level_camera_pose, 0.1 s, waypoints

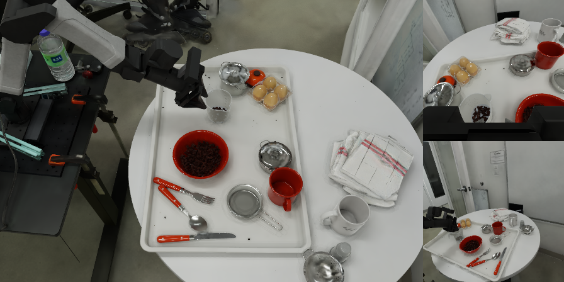R -24 881 668, 84 54 -2, -9 10 -99, 36. Camera 1030, 0 85 52, 100 0 0
R494720417584554498491510401036

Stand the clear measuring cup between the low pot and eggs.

R493725417583556497489510401036
